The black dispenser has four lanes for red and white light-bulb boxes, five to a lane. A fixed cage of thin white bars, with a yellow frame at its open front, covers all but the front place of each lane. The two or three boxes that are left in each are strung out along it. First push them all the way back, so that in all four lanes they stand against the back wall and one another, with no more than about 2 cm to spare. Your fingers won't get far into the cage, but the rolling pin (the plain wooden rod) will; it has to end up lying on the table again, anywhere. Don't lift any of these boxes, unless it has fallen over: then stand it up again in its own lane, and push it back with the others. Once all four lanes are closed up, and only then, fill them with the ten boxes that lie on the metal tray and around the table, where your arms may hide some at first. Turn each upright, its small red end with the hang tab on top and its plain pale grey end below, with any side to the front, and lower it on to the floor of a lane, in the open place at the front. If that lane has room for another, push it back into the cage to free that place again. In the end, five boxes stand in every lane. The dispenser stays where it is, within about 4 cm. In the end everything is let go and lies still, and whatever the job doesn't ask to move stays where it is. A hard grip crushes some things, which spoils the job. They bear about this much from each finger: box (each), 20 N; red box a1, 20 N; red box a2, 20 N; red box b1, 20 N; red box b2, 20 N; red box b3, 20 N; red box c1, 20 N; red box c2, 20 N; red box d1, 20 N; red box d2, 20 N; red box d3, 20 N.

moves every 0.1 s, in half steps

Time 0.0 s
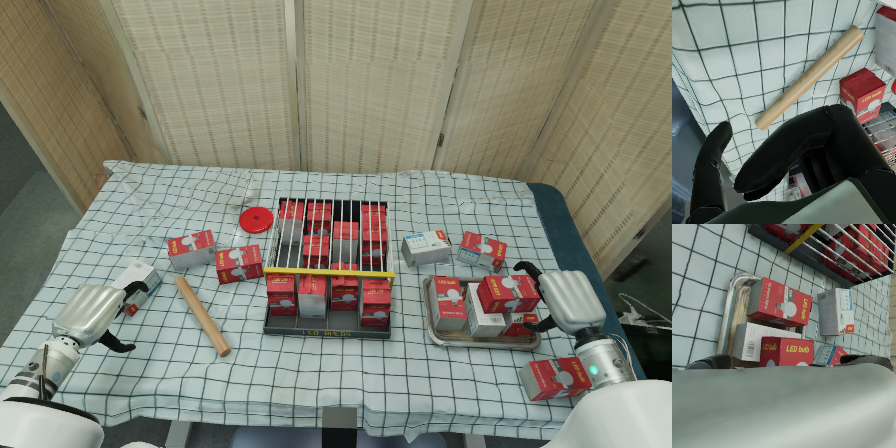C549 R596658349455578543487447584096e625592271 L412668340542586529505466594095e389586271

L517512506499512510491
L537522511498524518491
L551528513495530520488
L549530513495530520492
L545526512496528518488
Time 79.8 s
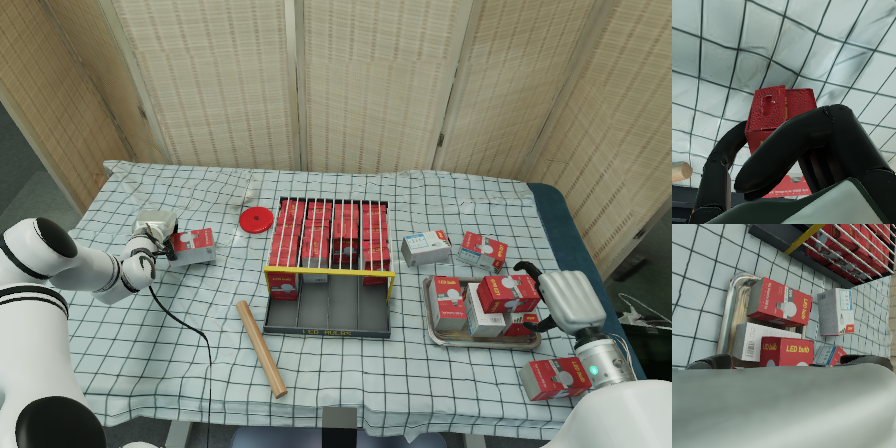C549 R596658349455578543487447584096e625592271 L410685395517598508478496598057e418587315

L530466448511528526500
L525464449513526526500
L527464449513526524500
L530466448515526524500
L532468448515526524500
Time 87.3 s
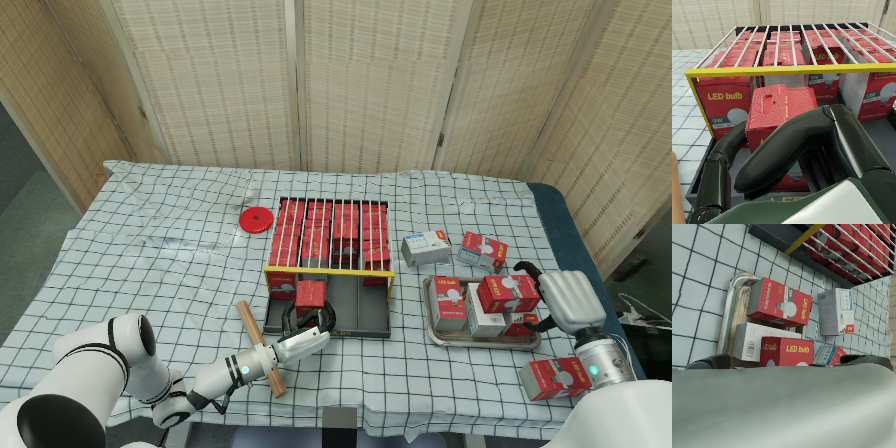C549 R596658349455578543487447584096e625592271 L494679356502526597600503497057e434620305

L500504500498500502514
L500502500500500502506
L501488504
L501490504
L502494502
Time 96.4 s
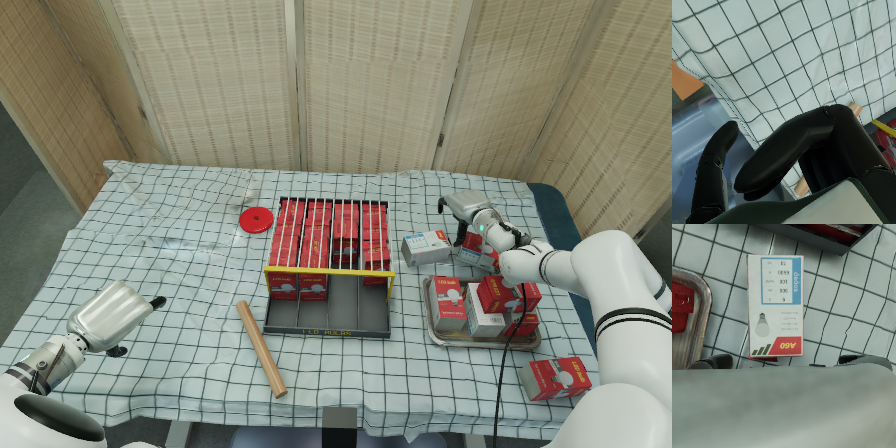C549 R577681411472596504477489597094e592597315 L419661332507598520550479584084e394573289

R491560495
R491556495
R494540497
R494526499
R498510502502496498494
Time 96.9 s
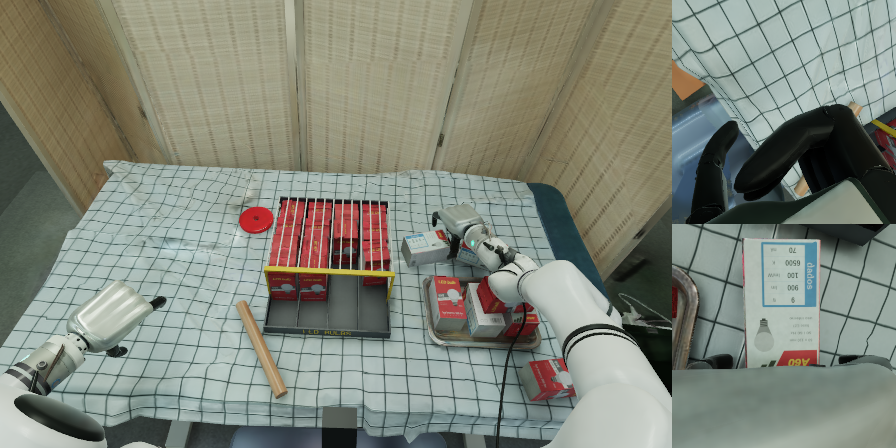C549 R576692410471596503477490597092e584608314 L419661332507598520550479584084e394573289

R498502500502496498494
R500498500502498498488
R500500500500500500488
R502498500500500500488
R502498500500500498488
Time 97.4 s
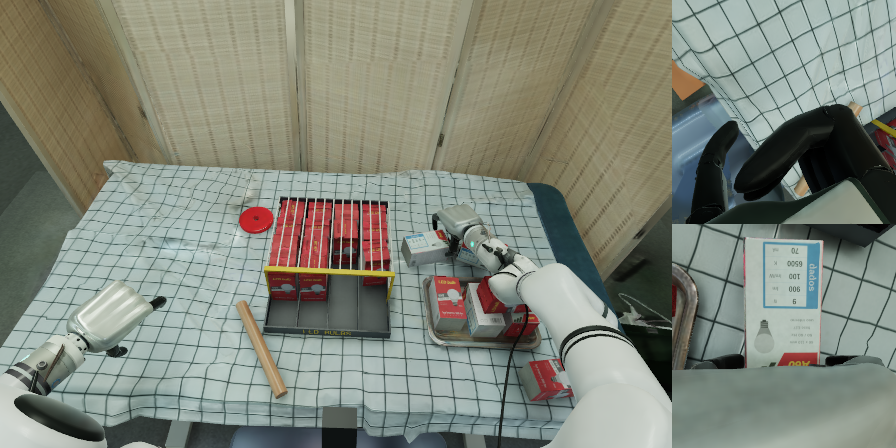C549 R575692410473596504475489596069e584609313 L419661332507598520550479584084e394573289

R500498500500500500488
R502500500500502502488
R504500501500500498488
R500502498500500500488
R498502498500500500494
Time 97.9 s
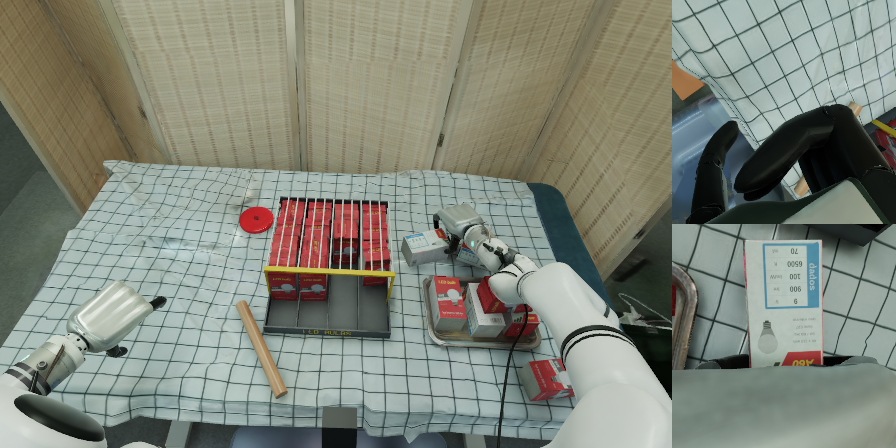C549 R576692411472596504476489596057e585607313 L419661332507598520550479584084e394573289

R498502500500500500494
R497468492500496500494
R494436483502490498504
R489410464506482503500
R489408446511470495500
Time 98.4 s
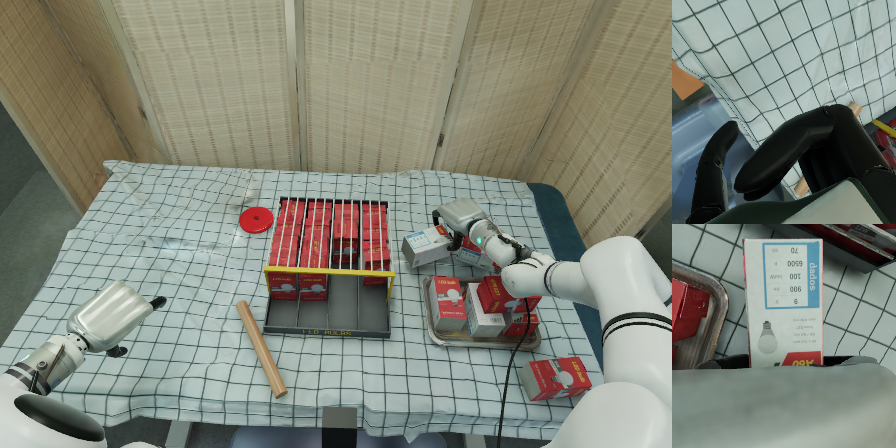C549 R573681404475597503464488592057e597594313 L419661332507598520550479584084e394573289

R487420432511468491500
R487428432514468486500
R485438431518470484500
R483446433520472485500
R481456435520476485500
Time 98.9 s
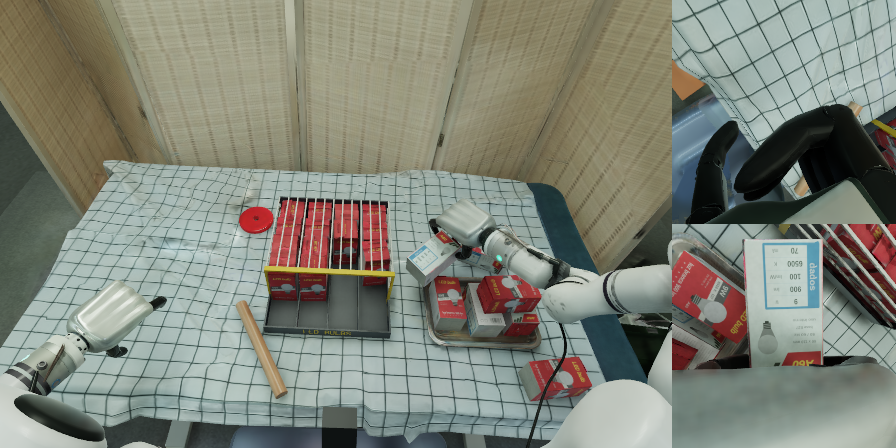C549 R569666386488599512437483576057e610579306 L419661332507598520550479584084e394573289

R480460439522478485500
R487474460513486492500
R485480460516486490500
R479476451525482483500
R466480439526482485500
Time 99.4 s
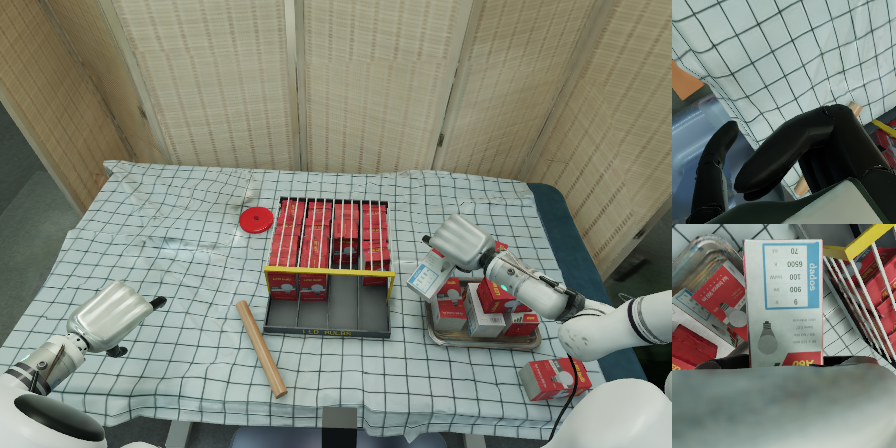C549 R564659373499596529423481561057e614577301 L419661332507598520550479584084e394573289

R466482443528482486500
R459488444528482488500
R455492445528484488500
R450496451528484488500
R446498452528484490500
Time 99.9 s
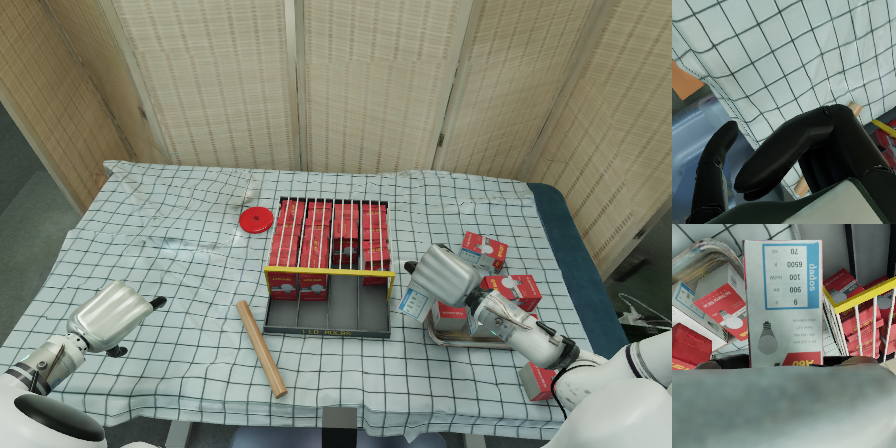C549 R553657360506584554411480542057e616586296 L419661332507598520550479584084e394573289

R443502458530484488500
R441506459530484488500
R438510467530484488500
R435510473530484490500
R432514478532484488500
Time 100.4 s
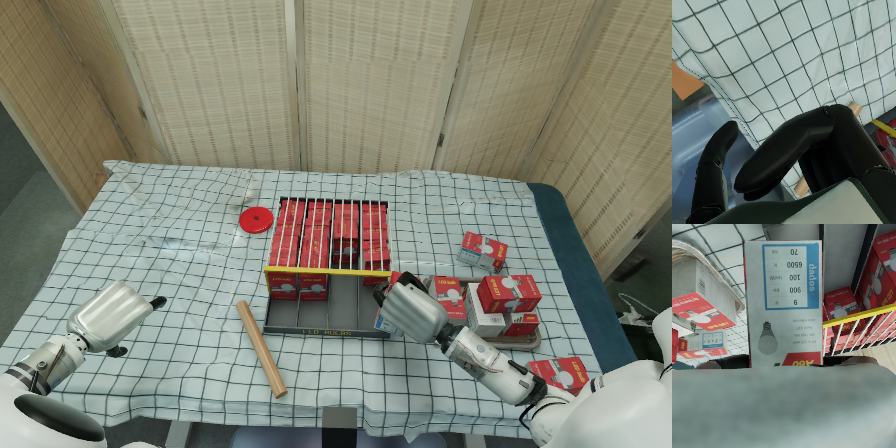C549 R538659351506564576404483522057e612601295 L419661332507598520550479584084e394573289

R430516482532484488500
R429520488530482488500
R428520494530482486500
R429524500532482484500
R429526504530482486500
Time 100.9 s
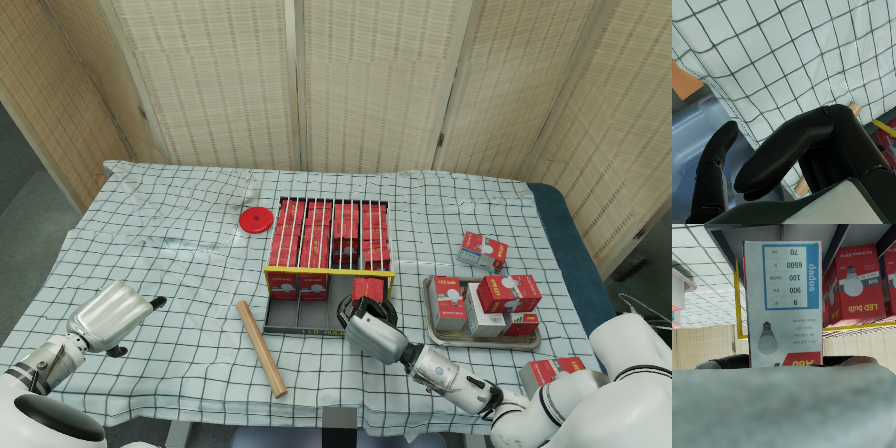C549 R522664349500543590400491504057e602614297 L419661332507598520550479584084e394573289

R435528515530484486500
R445526519528486488500
R464518515519490493500
R484518516508496499500
R497520520
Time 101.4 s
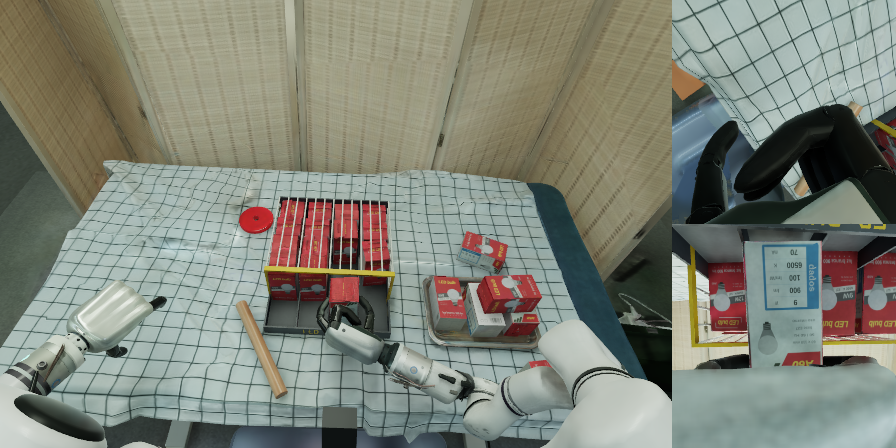C549 R511671353493527596400500493057e589622299 L419661332507598520550479584085e394573289

R500518516
R497516508
R498516502
R498514500
R500510500
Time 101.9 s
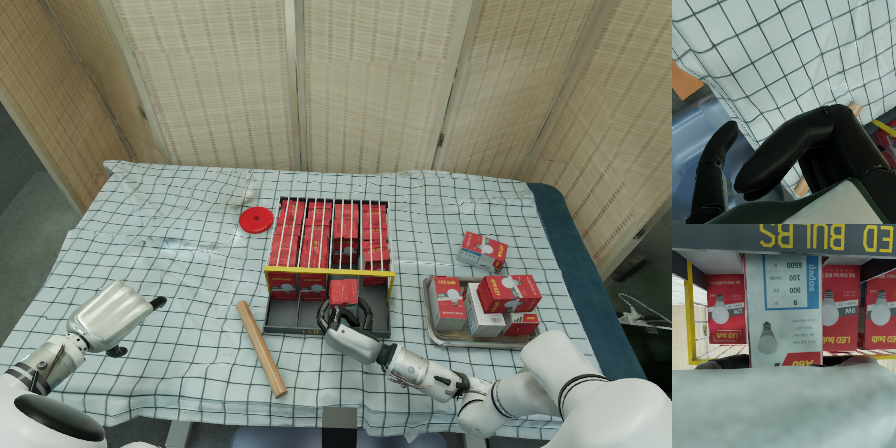C549 R511676355493526596400500493057e584626297 L419661332507598520550479584085e394573289

R500510500
R500512500
R500512500
R500508500
R500506500
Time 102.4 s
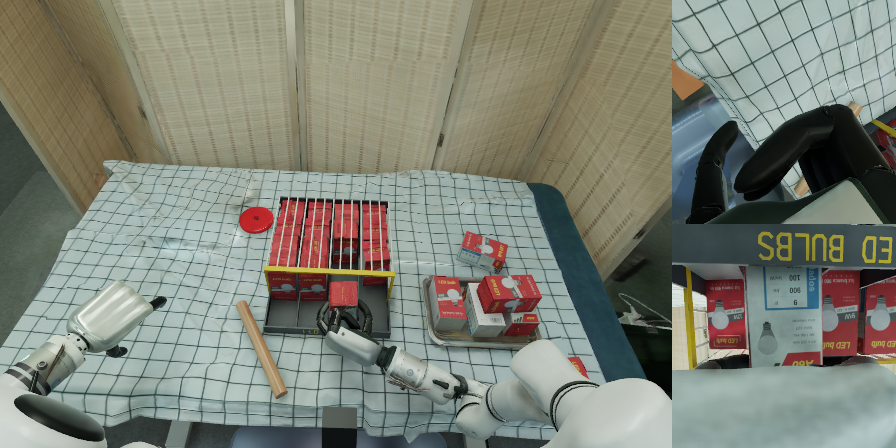C549 R511678355493525597400499493057e581629295 L419661332507598520550479584085e394573289

R500506500
R500506500
R500506500
R500506500
R500506500
R500506500
R500506500
R500506500
R500506500
R500506500
R500506500
R500506500
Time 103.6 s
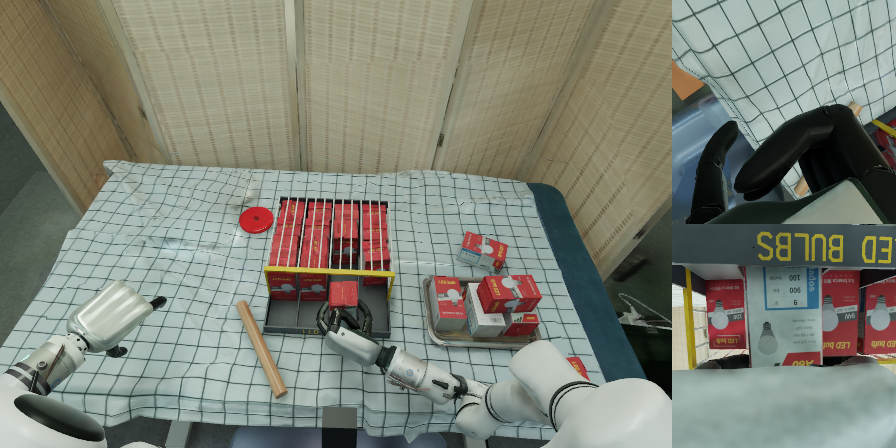C549 R511678355493525597400499493057e581629295 L419661332507598520550479584085e394573289

R500506500498500498514
R500506500498500498514
R500506500498500498507
R502494500
R502494500
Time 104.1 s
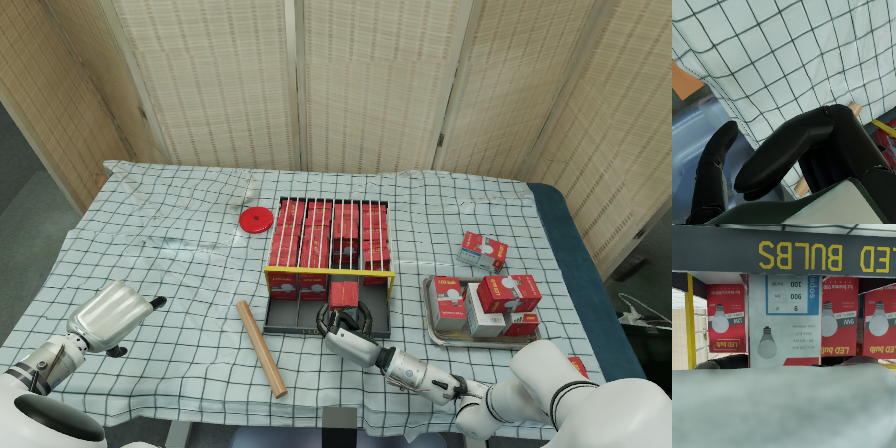C549 R511679354493526596400500493060e582629295 L419661332507598520550479584085e394573289

R502496502
R500488474502500500508
R498480443502500500508
R498492455496498501505
R501500466488500502494
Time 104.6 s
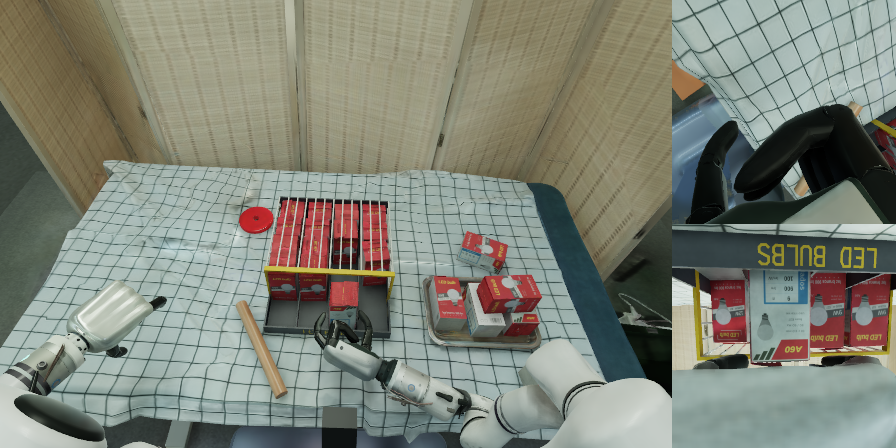C549 R511676347493526596400499493065e587627295 L419661332507598520550479584085e394573289

R503500464482504501494
R500526474469506502488
R500552498464508499488
R501562510464508495488
R498560514464508497488
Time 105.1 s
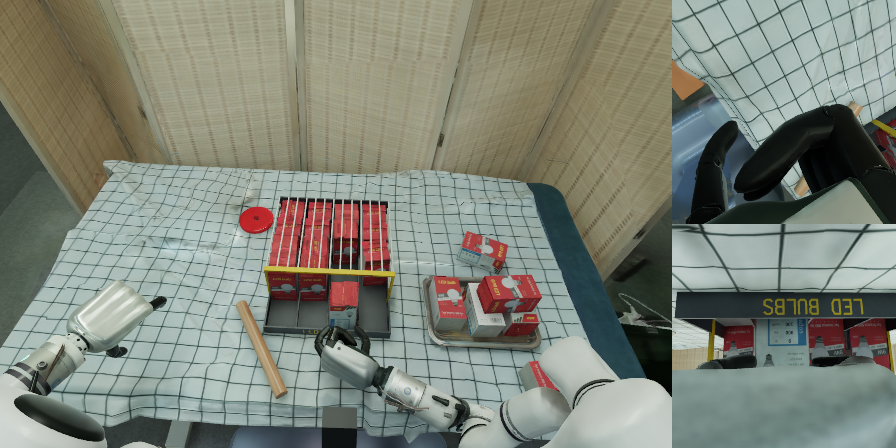C549 R511686344499552585400499499046e590625295 L419661332507598520550479584085e394573289

R500548528468508498488
R500536542474506498488
R502518557486504498489
R503504565498502498494
R502498543
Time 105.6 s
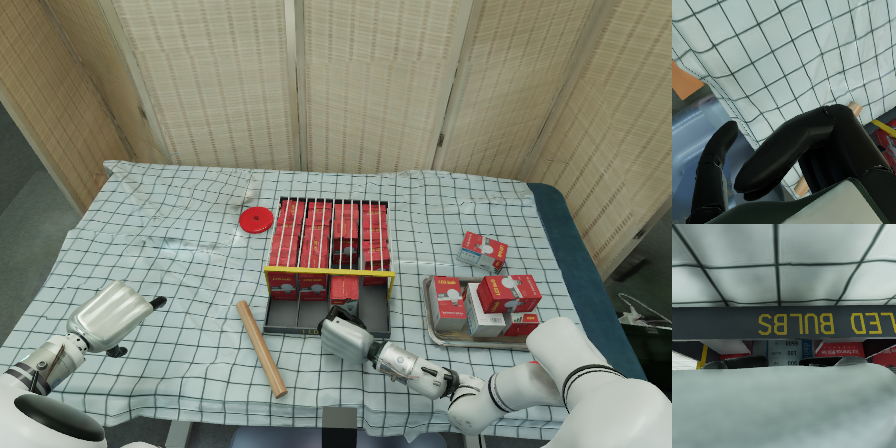C549 R511692356503564576400499504026e586623301 L419661332507598520550479584085e394573289

R501498535
R497500534
R499498538
R498498528
R499498522
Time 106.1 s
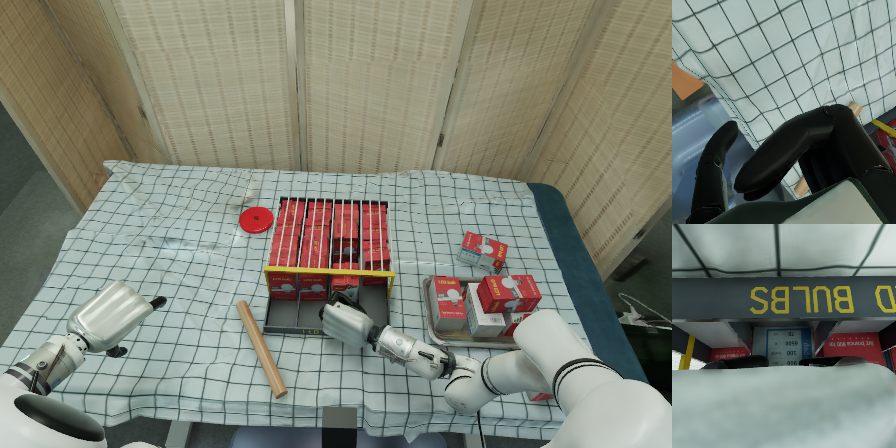C549 R512692364503564576400499504026e582622303 L419661332507598520550479584085e394573289

R498498518
R498498514
R498498512
R498498514
R498500514
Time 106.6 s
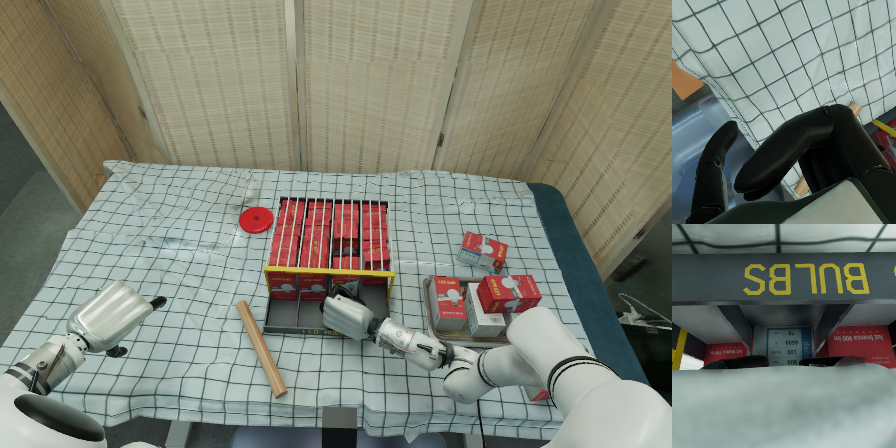C549 R512692368503564577400499504026e580622304 L419661332507598520550479584085e394573289

R497500510
R497500504
hold
hold
hold
R496500497
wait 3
R510488473497504504500
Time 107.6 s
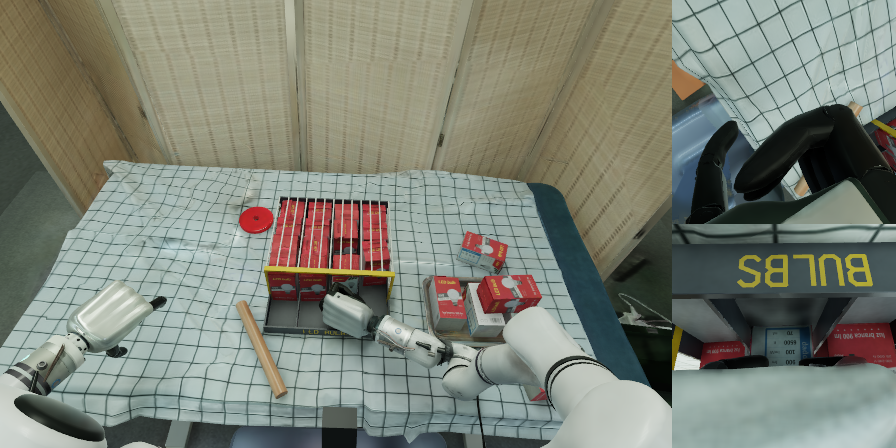C549 R511692368502564577400499504026e581622304 L419661332507598520550479584085e394573289

R521476448495508509500
R525478453493508509500
R544476474490516515506
R559472480487524522506
R548480491492518515500
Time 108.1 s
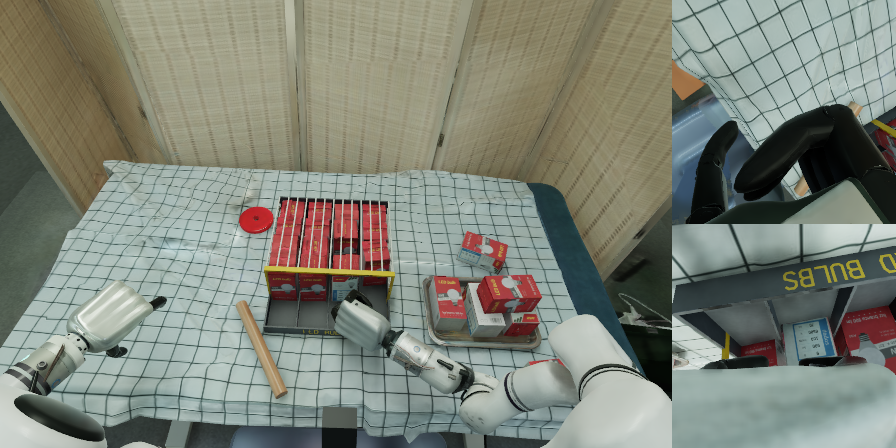C549 R520686359503570572402488516026e593620299 L419661332507598520550479584085e394573289

R547478492490518515507
R560472492487522520507
R549478497492518515505
R551478499492518513509
R561472498489524519509
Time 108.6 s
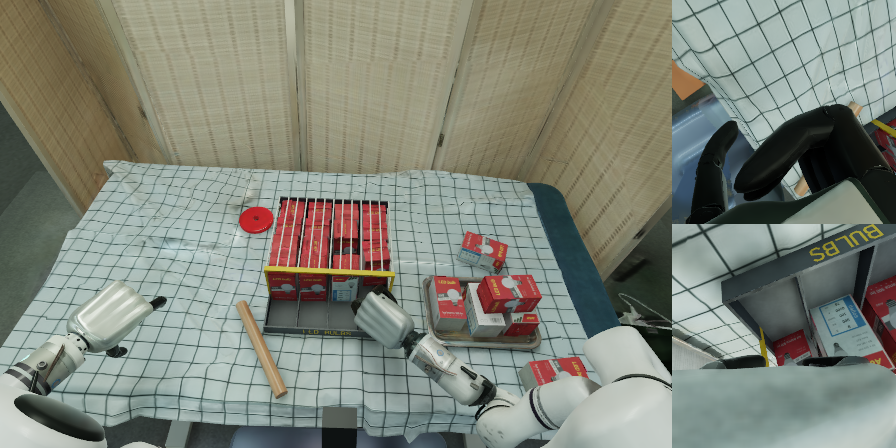C549 R531680357503576565408476532033e601618294 L419661332507598520550479584085e394573289

R552478503492520513506
R552478505492518513509
R561472509488524516509
R555478510490520511506
R551478511492520511509
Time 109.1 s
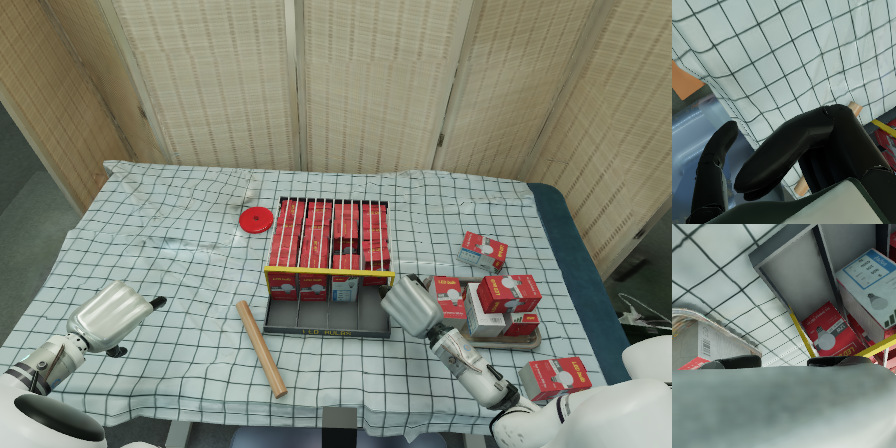C549 R543674358503582557419469550041e609613289 L419661332507598520550479584085e394573289

R563476515490524515509
R554478516490520513506
R554478520490520511510
R559476522490524515510
R556480520492520511506
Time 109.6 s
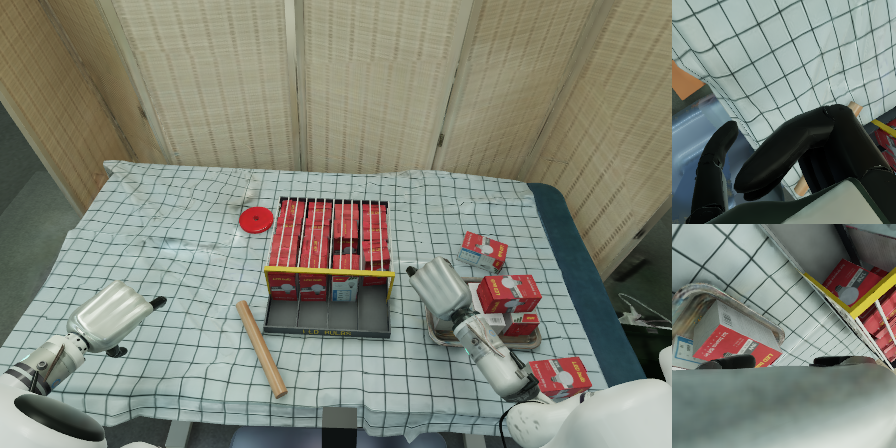C549 R557668362503587549434465566052e614608286 L419661332507598520550479584085e394573289

R554482522490520511509
R561480527488524514509
R555482526490520511507
R553486528490520511510
R558486532488524514510
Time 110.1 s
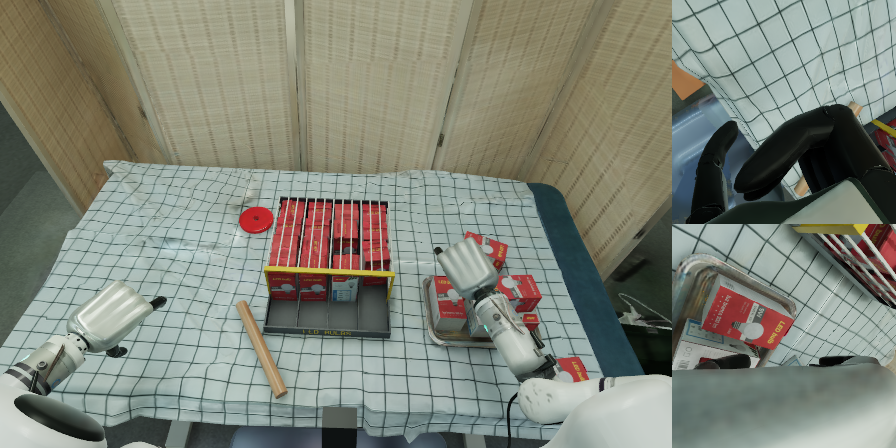C549 R569665368502591541450465579061e617603285 L419661332507598520550479584085e394573289

R550484529490520511506
R548486531490518511510
R554490536488522514509
R550488531492520511506
R546492533492520511510
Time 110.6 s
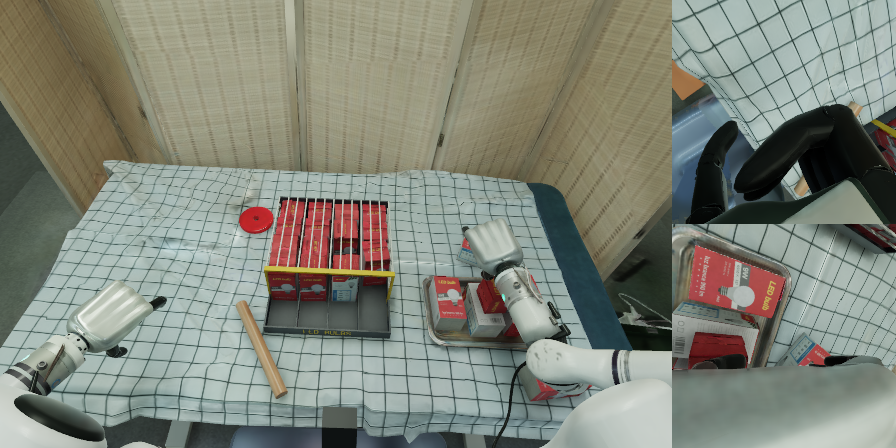C549 R582662377497595532472468591071e619596288 L419661332507598520550479584085e394573289

R555498540488524514510
R546496533490520511506
R546498533492520511509
R551506539488524514509
R544502530492520511506
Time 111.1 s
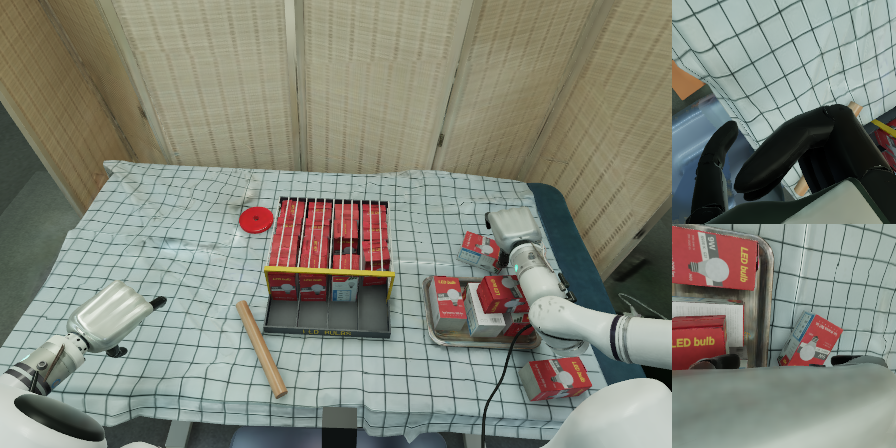C549 R594663385491597524494475597081e618592292 L419661332507598520550479584085e394573289

R538506532492520513505
R547518537487526518505
R555522542487530520505
R551528539487530520500
R527518524492518511500
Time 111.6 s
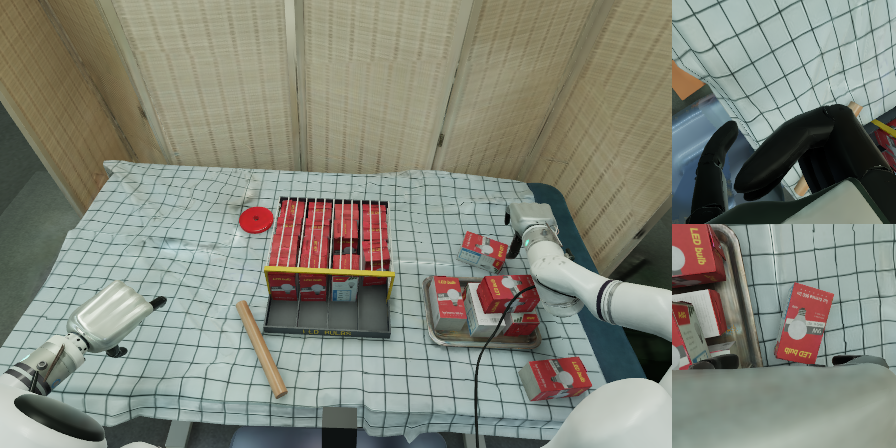C549 R606668394481597517519486597083e614590299 L419661332507598520550479584085e394573289

R518520519494514511500
R520528519494518515500
R526528518492520513500
R511516512495510507500
R507514509497508506500
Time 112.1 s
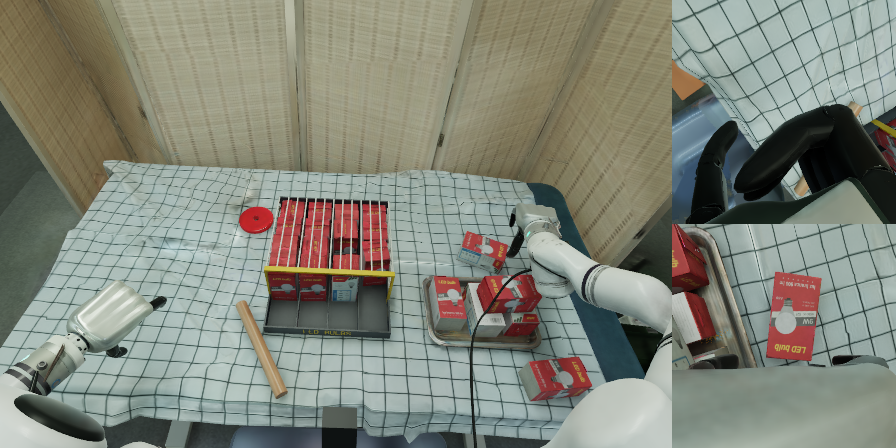C549 R610673397475596515532493595083e610592303 L419661332507598520550479584085e394573289

R509518507497510508500
R509518505497510508500
R507516505497508506500
R507514505497506506500
R507512505497506506500
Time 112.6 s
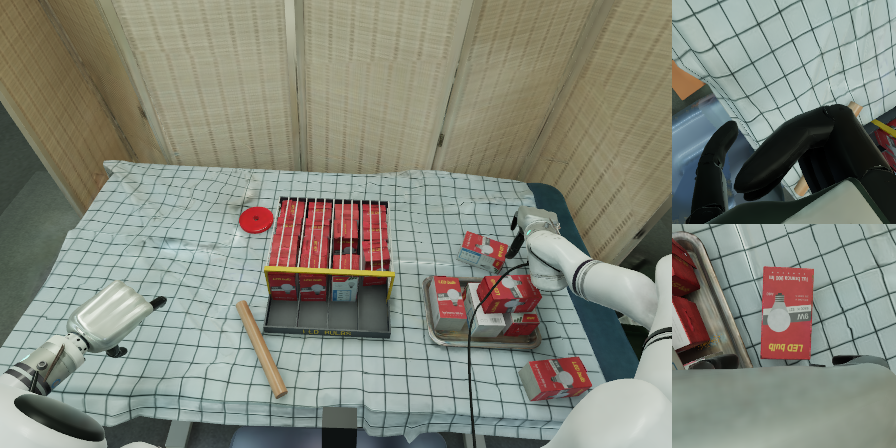C549 R612677399471594515539497592083e607594305 L419661332507598520550479584085e394573289

R507512505497506506500
R505512505497506504500
R504508503
hold
hold
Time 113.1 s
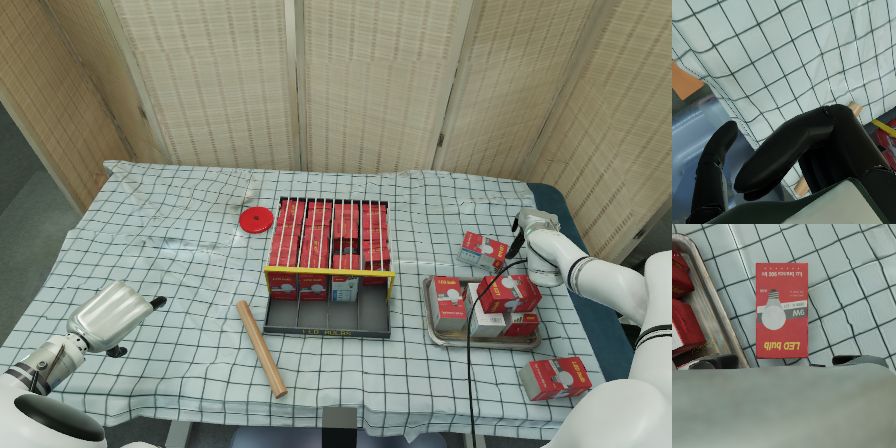C549 R613679399469594515542499591083e605595307 L419661332507598520550479584085e394573289

hold
R496520501
R494536503
R490538501
R492532501
R496526501
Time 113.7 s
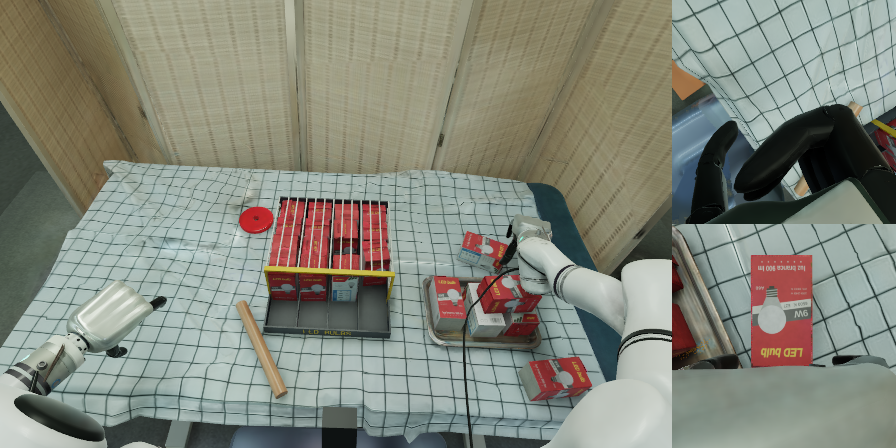C549 R612686400469594515542499591083e602600307 L419661332507598520550479584085e394573289

R496522501
R496518501
R496514501
R496512501
R498512502
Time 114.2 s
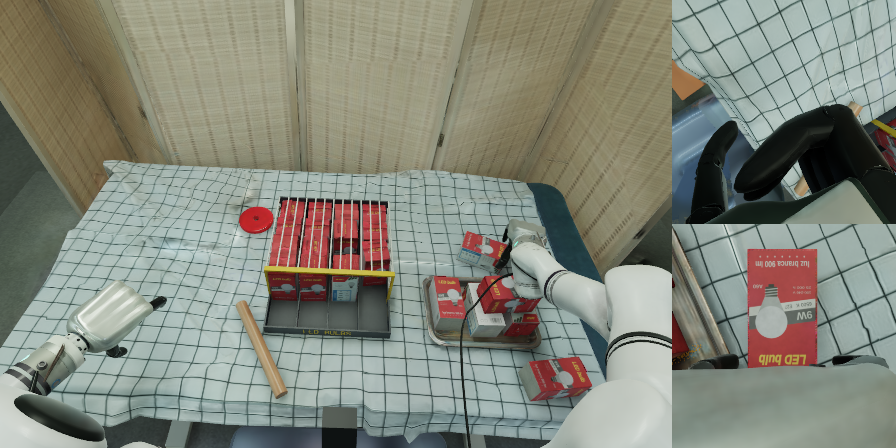C549 R611690400469594515542499591083e599604308 L419661332507598520550479584085e394573289

R498514502
R498510502
R498504502500500502494
R500500502500500502494
R500500500500500500488
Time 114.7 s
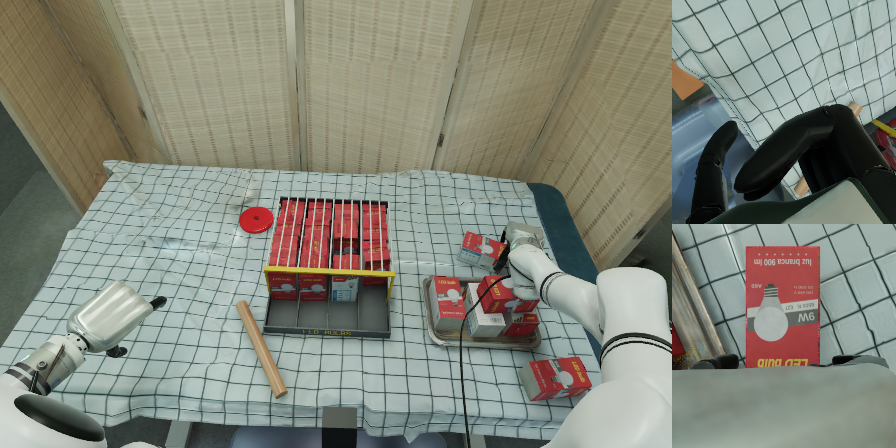C549 R610692400469594514541500591080e597605308 L419661332507598520550479584085e394573289

R502498500500500500488
R502498500500500500488
R500498500500500500488
R500500500500500500488
R502500500500500500488
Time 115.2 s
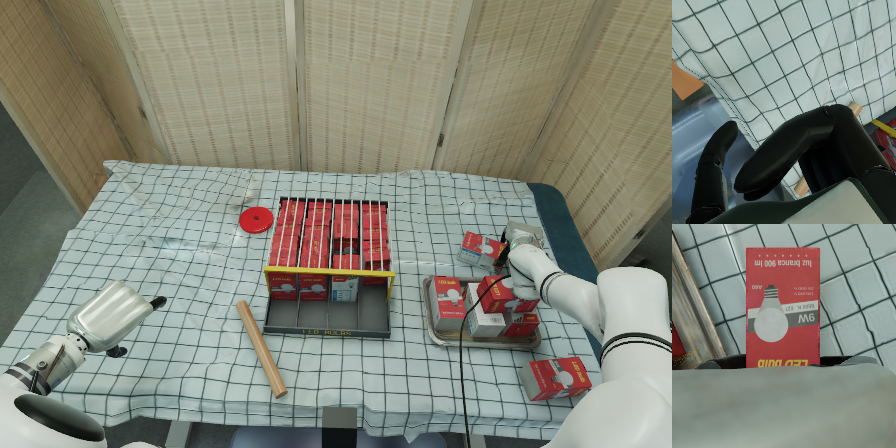C549 R610692400469594514541500591057e597605308 L419661332507598520550479584085e394573289

R502500500500500500488
R500500500500500500488
R500500500500500500494
R500500500500500500494
R500500500500500500494
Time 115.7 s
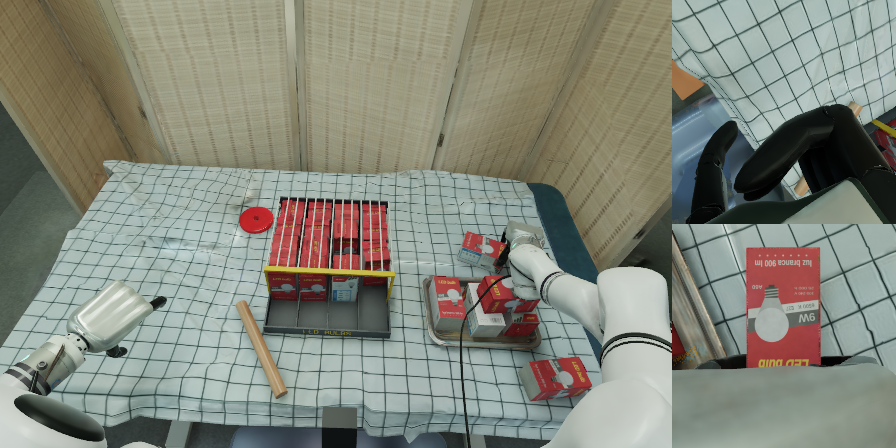C549 R610692400469594514541500591056e598604308 L419661332507598520550479584085e394573289

R500500500500500500504
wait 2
R492468499500498498500
R482436498501494494500
R458416496502482486500
R437416489501474480500
R419420487501470478500
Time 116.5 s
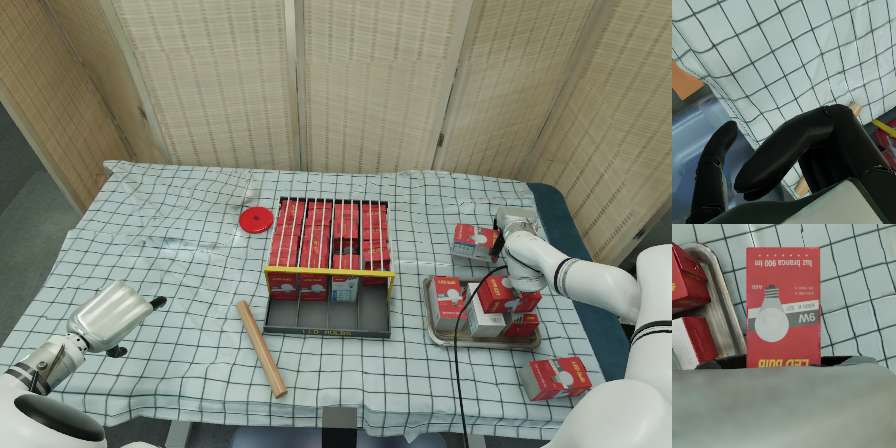C549 R600676398477597510528496596056e604592309 L419661332507598520550479584085e394573289

R419420489503470478500
R419424487505468478500
R419424487505468477500
R418430482506470475500
R418434482507470477500
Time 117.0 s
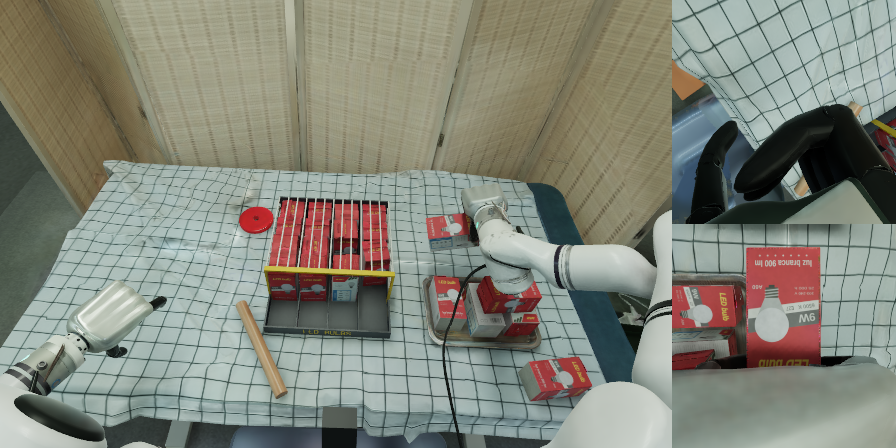C549 R579658394495599510499490600056e603580312 L419661332507598520550479584085e394573289

R418440480509470477500
R420442479509470477500
R426452478509472479500
R436460479509476481500
R450470483508480485500
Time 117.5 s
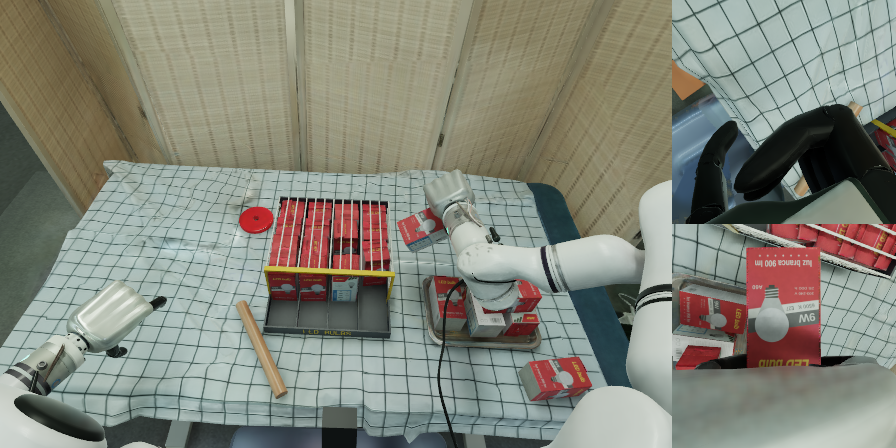C549 R561646389511598518473485595056e598574316 L419661332507598520550479584085e394573289

R448470483508480487500
R443470476510478483500
R450476481510480487500
R449482475508480487500
R446478470510478483500
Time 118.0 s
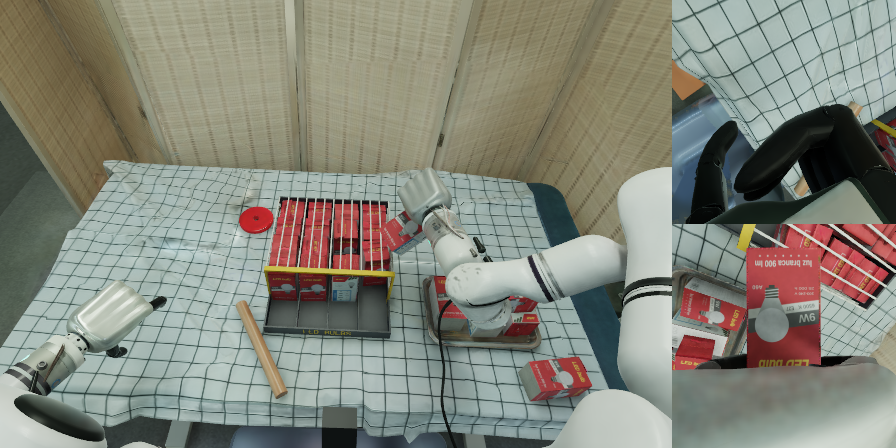C549 R549640384520594529455483588056e593573318 L419661332507598520550479584085e394573289

R447482474508480487500
R451488473510480487500
R446486466514476484500
R454492471510482489500
R456496470510482489500
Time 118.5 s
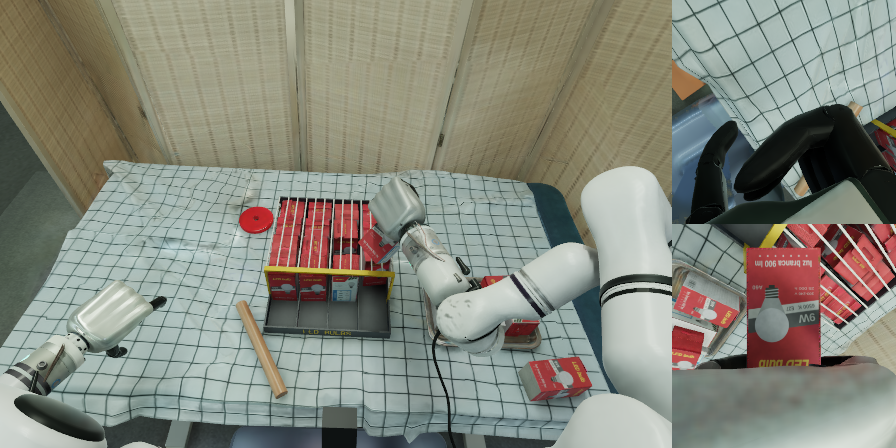C549 R537636377525587541438482576056e586576321 L419661332507598520550479584085e394573289

R449494463514476484500
R456500468507480491500
R460502466509482491500
R453502459516476484500
R441514447517470482500
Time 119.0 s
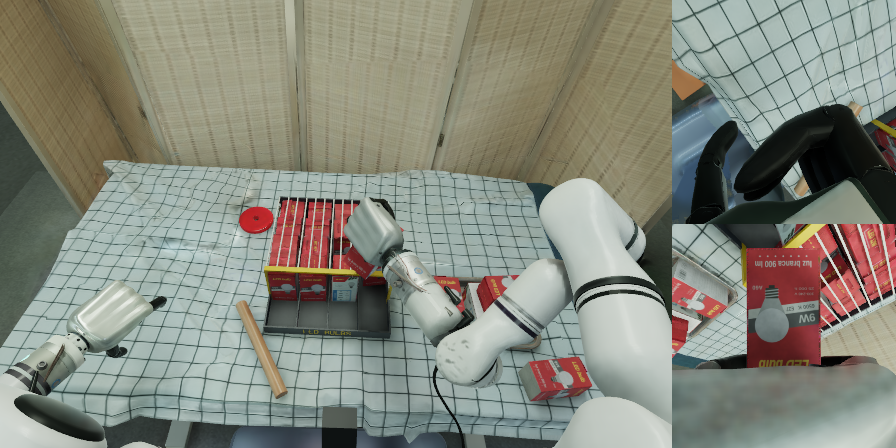C549 R526636368526578557422482560056e579582323 L419661332507598520550479584086e394573289

R448518450518470484500
R454526453520470485500
R458532456521472483500
R463542459521472483500
R467546461520472485500
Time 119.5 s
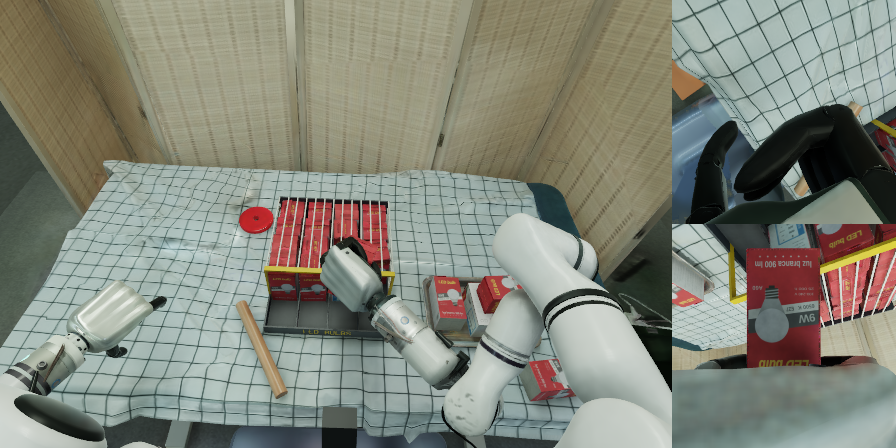C549 R515643357520562576407487535056e572593323 L419661332507598520550479584086e394573289

R474554466522474485500
R478560469522474485500
R485568476522474485500
R488574482524476485500
R493550489516484490500
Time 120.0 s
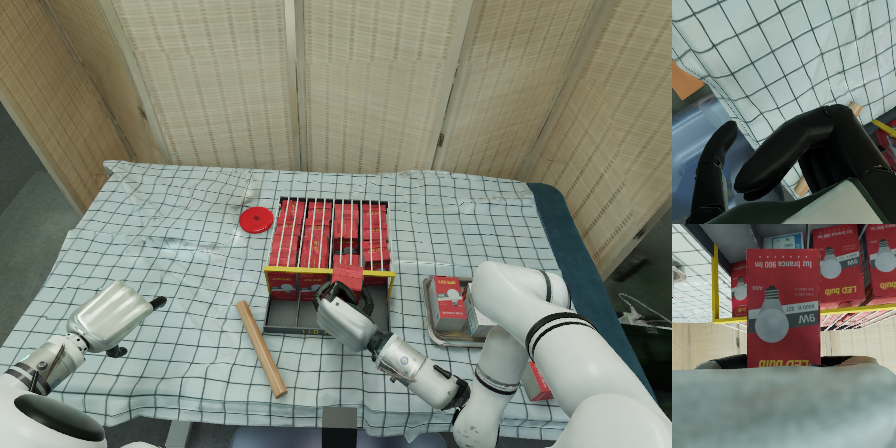C549 R511659352509543590401495513056e569607318 L419661332507598520550479584086e394573289

R497550495513486492500
R499556506515486492500
R499558504516488490500
R499542510509494495500
R498532514e515524480
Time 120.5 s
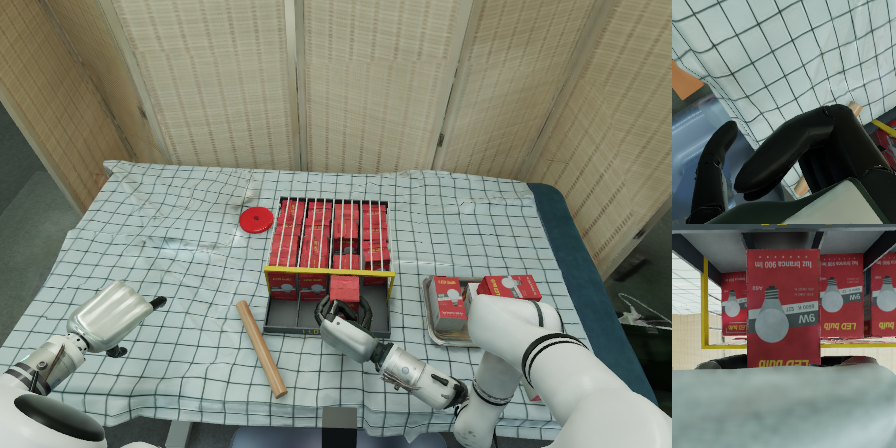C549 R511671353503534594400499504056e569616312 L419661332507598520550479584086e394573289

R498522512e518516486
R501520504
R500520500
R498518498
R498514498
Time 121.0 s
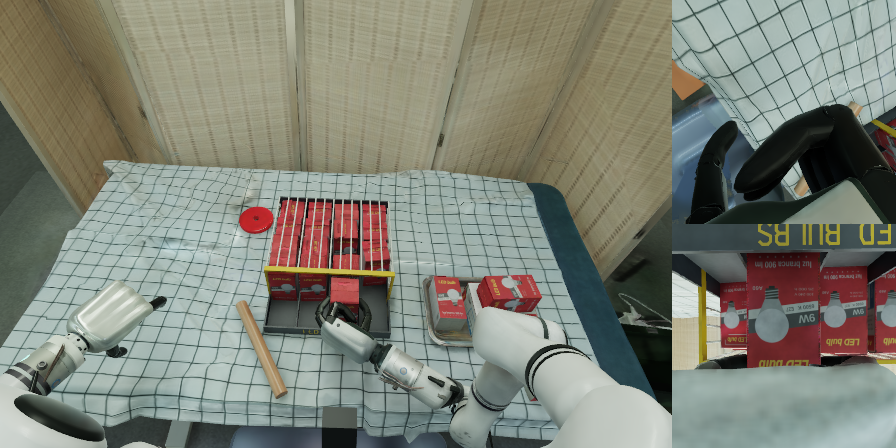C549 R511675355504534594400499504056e571620308 L419661332507598520550479584086e394573289

R498514498
R498516498e514512486
R496516497e516514484
R500510500
R500504500
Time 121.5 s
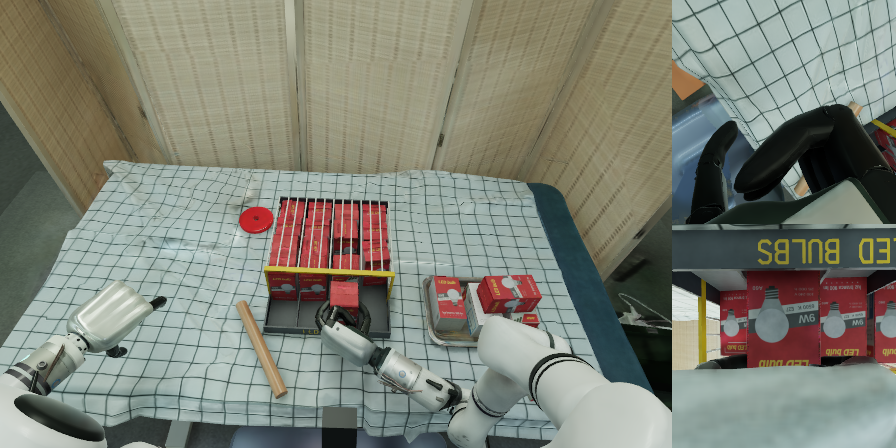C549 R511678355503534594400500504056e573623306 L419661332507598520550479584086e394573289

hold
hold
hold
R498500498500498500515
R498500500500498500515
